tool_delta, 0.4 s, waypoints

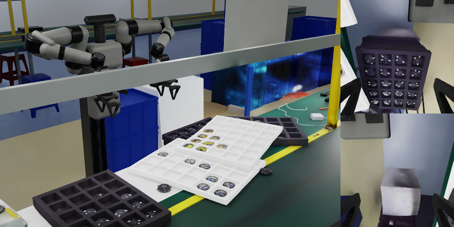R -294 623 1716, -2 100 2, 66 3 -75, 89. L -14 618 1965, 2 100 1, -69 1 72, 89. Base. Camera 833, 0 34 94, 100 0 0

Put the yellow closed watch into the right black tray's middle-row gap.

R499500500501500500500 L500501501499500500499 B520497500
